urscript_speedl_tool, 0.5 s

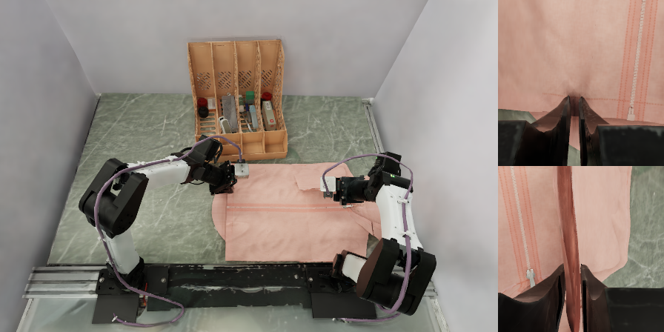R 316 840 428, -47 78 42, 1 -47 88, 14. L -29 910 457, 72 69 5, 8 -1 -100, 6. Camera 947, 3 86 52, 100 -3 0

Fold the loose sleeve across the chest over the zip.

speedl(in_tool([-0.007, -0.019, 0.001, -0.03, -0.02, 0.07]), a=5) # right
rq_move(93) # right
speedl(in_tool([0.001, 0.002, 0.000, -0.02, 0.00, 0.02]), a=5) # left
rq_move(255) # left
